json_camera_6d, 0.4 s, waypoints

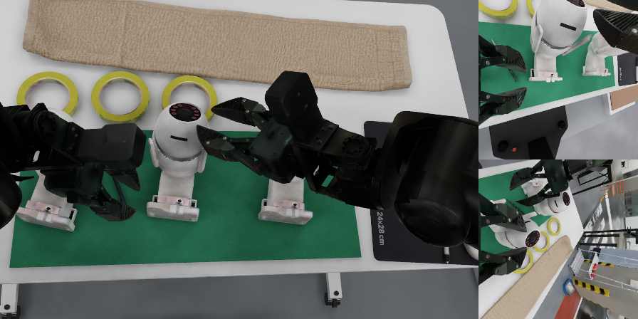R -44 -57 711, -73 -29 62, 59 -73 35, 33. L -171 62 766, 34 39 86, -8 92 -38, 33. Camera 851, 14 -35 -93
{"right": {"position": [-0.044, -0.057, 0.711], "rotation": [-0.351, -0.623, -0.699, 0.590, -0.727, 0.352], "gripper": 0.033}, "left": {"position": [-0.171, 0.062, 0.766], "rotation": [0.936, -0.059, -0.346, -0.083, 0.921, -0.381], "gripper": 0.033}}

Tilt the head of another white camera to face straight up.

{"right": {"position": [-0.044, -0.057, 0.711], "rotation": [-0.352, -0.623, -0.699, 0.589, -0.728, 0.351], "gripper": 0.033}, "left": {"position": [-0.158, 0.075, 0.803], "rotation": [0.936, -0.057, -0.348, -0.085, 0.921, -0.380], "gripper": 0.034}}
